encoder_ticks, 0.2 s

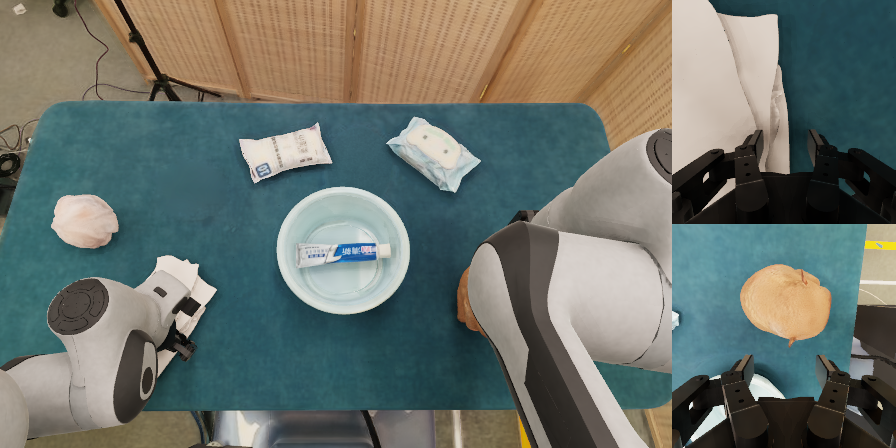R joints -15 -28 13 -149 6 121 34, 387 -261 274, 0 -1 -100, -100 -7 0, 59. L joints 17 -3 -11 -173 -4 170 -3, 293 290 39, -1 0 -100, -51 -86 1, 44. Camera 229 -11 849, 36 1 -93, 6 -100 1
1882,1732,2190,356,2119,3428,2439,59,2244,2018,1927,76,2001,3985,2010,44

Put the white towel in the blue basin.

1882,1732,2190,356,2119,3428,2439,59,2253,2044,1926,76,2021,4016,1997,4
